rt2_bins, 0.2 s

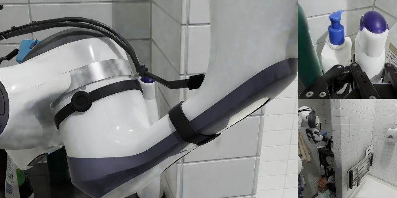R 771 238 153, 70 -58 -41, -64 -77 0, 31. Camera 112 444 459, 85 -37 -37, -40 -92 0

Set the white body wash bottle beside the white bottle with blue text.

0 128 128 135 128 128 128 255
